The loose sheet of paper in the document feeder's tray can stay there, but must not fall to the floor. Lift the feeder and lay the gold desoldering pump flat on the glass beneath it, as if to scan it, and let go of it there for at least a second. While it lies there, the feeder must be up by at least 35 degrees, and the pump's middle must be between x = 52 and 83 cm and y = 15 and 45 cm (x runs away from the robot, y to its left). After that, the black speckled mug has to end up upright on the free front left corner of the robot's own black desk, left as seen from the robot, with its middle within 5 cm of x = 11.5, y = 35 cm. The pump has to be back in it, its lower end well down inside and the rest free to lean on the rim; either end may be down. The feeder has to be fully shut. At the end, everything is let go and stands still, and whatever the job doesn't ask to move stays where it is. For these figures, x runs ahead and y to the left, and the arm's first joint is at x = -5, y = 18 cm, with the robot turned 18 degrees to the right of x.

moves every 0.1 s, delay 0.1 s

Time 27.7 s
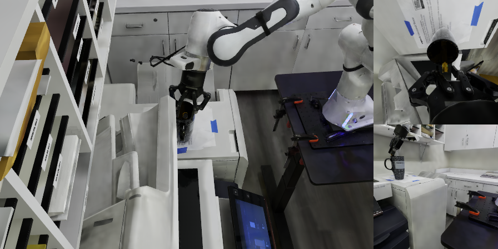C551 R497727437481588457598514484041e620626472

R502501502500500500460
R502501501500500499469
R502501501500500499478
R502501501500500499482
R501481504496502499482
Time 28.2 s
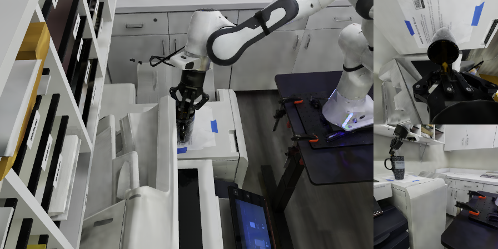C551 R497727437480588456598514484018e621625473

R500462508491505499482
R500444511487507498490
R502430512485508498490
R505424512483509497490
R506424510483509496490
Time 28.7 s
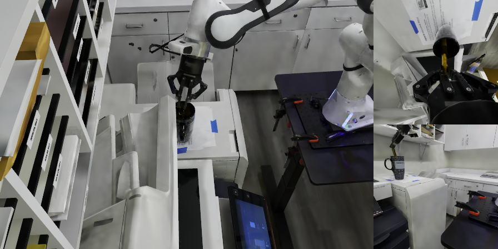C551 R494712442475582448596513475018e624623477

R507427509483509496490
R506430509484508496490
R505432509484508495490
R505432510484508495490
R505451507488506496490
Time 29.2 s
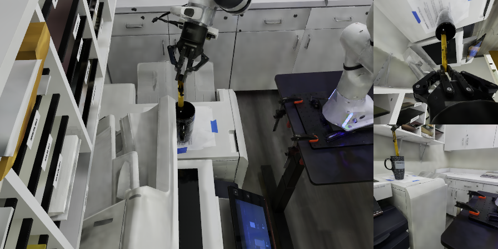C551 R493686446470570436593505463018e631619483

R506470503493503496490
R507487499496501496490
R506495497498500496490
R506496497498500496490
R505496497498500496490
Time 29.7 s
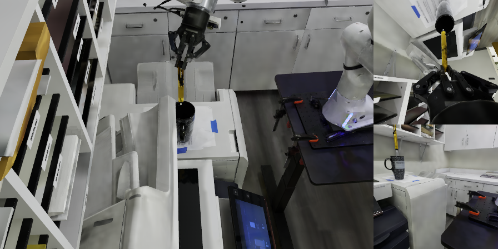C551 R494680447469567433592503460018e633618485

R504496498498500497490
R502496500
R501497501
hold
hold
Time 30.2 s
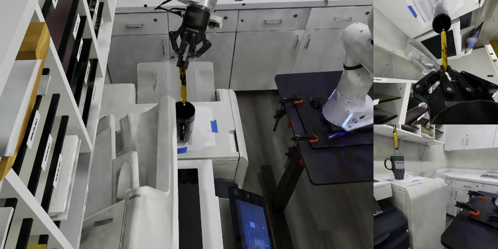C551 R495679447470567432592500460018e633618485

hold
hold
hold
hold
hold
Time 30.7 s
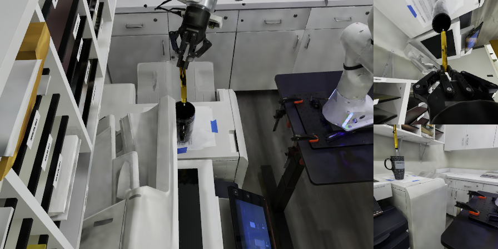C551 R495679447471567432592500460018e633618485

hold
R508502493507496502490
R516503487513492504490
R524504482519488506490
R528503480521486508490
R530503480522486509490
R531504482522486510490
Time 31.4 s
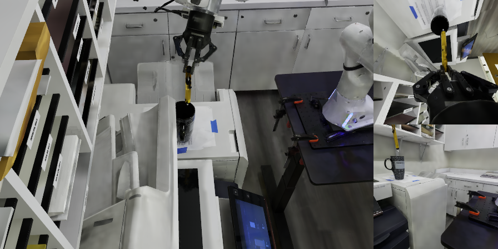C551 R501679440477577441596510475018e637617484

R531506483522486510490
R532506483522486510490
R531506484522486510490
R531506483522486510490
R530505483521486510490
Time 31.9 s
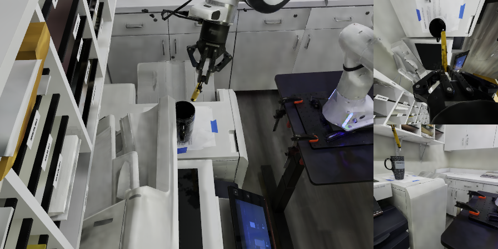C551 R512681432479589459597523499018e643616485

R530505483521486510490
R528505484521485510490
R527506484521485511490
R524507484521485511490
R522508484521485511490
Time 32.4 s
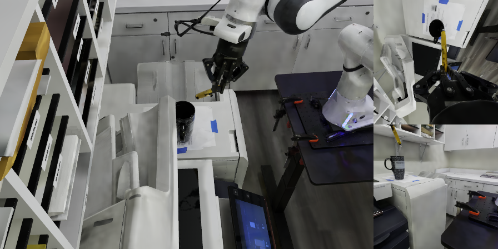C551 R523683423476595481592528527018e648615484

R519509484521485511490
R517510484521485511490
R514511485521484510490
R512512485521484510490
R509519480520485509490
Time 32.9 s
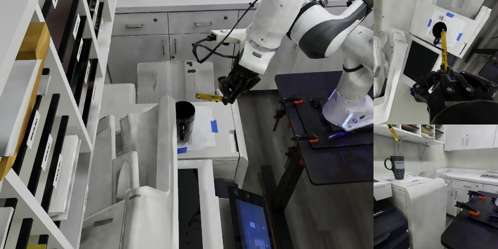C551 R528686417469595498583528549018e649615482

R507527475519486508490
R503526477515490506490
R495531476513491506490
R488533477511492506490
R483536474510492506490
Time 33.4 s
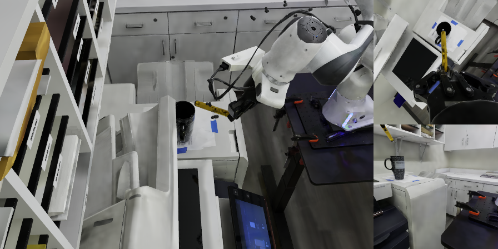C551 R531696409463592512574522564018e646616477

R484527478507494505490
R480528477507494505490
R476528476507493505490
R473532474508492505490
R477526477506494505490
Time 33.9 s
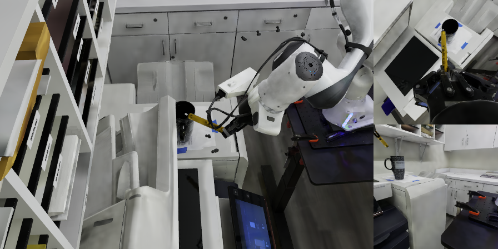C551 R526707403459589518569517570018e639619470

R476528475506494505490
R475530474506493505490
R473533472507492505490
R478526476505494504490
R477529474505494504490
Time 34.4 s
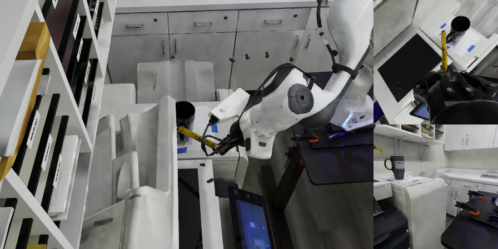C551 R520719397456587523565513575018e630624462

R475531473505493504490
R473534471506492505490
R478528476505493504490
R477530475505493504490
R475531474506493505490
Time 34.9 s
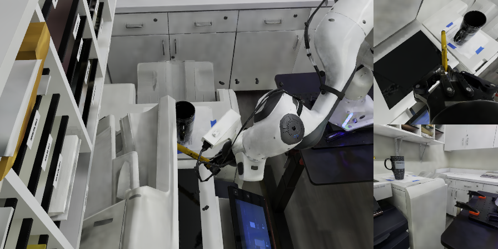C551 R514730391452584527560509580018e622631454

R472535472507492505490
R477528477505494504490
R476531476505494504490
R474532476506494505490
R472534474507493505490
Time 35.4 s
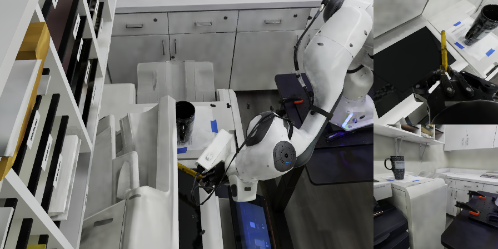C551 R508741385448580529555504584018e616640446

R477528478506494504490
R479529481505495504490
R481527484505495503490
R483525487505496503490
R485522488504496503490
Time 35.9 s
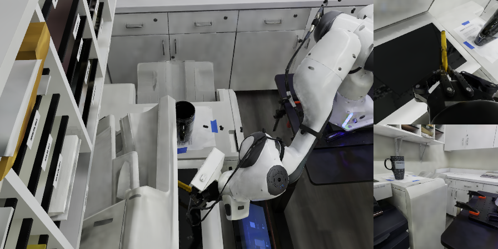C551 R503751379445577531551501586018e611650440

R488515491503496503490
R491513493503497502490
R493511495502498502490
R494511496501498502490
R495512497501498502490
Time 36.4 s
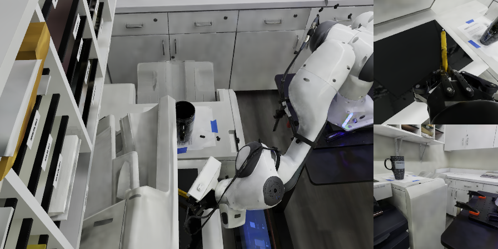C551 R501757378444576532550500587018e609655437

R495512497501498502490
R495513496
R495512495501498502490
R495510495500498502490
R495507495500498502490
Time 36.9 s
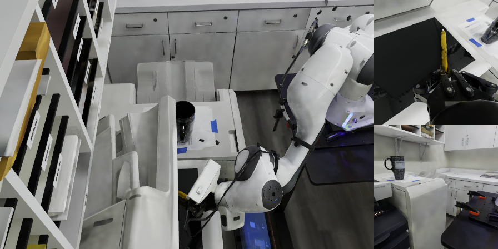C551 R501760378444576533550499587018e609657436

R495504496500498502490
R495503496500497502490
R496503496500497502490
R496503496500497502490
R497503496
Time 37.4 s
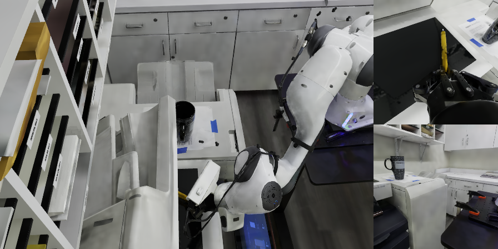C551 R500760378443575533549499587018e608657436

R498503497
R499502498
hold
hold
R499503500
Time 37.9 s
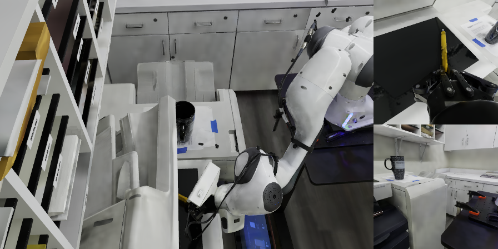C551 R500761377442575532548500588018e608658436

R499506501
R499507501500501500538
R499506501500501500538
R499504500500500500538
R500502500500500500529
R500487500500500500520
